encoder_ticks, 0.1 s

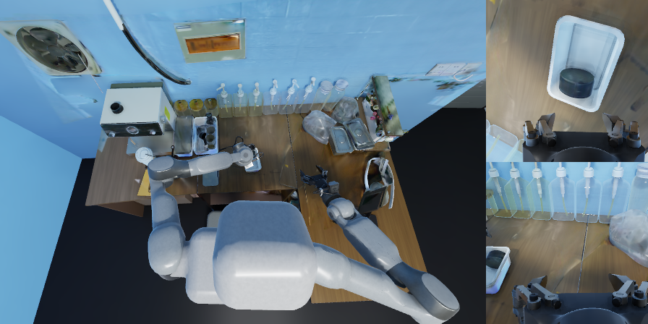R joints 35 -21 -101 128 71 -8 10, 416 -340 213, 79 21 -58, 25 -97 0, 89. L joints -8 -69 66 -87 43 14 63, 562 -17 111, 48 -9 -87, -38 88 -30, 72. Camera 44 -6 1276, 35 1 -94, 1 -100 0
2441,1808,895,3508,2852,1952,2161,89,1962,1259,2795,1060,2542,2208,2766,72

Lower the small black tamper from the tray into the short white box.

2441,1808,895,3508,2852,1952,2161,89,1999,1353,2676,1061,2406,2185,2681,74
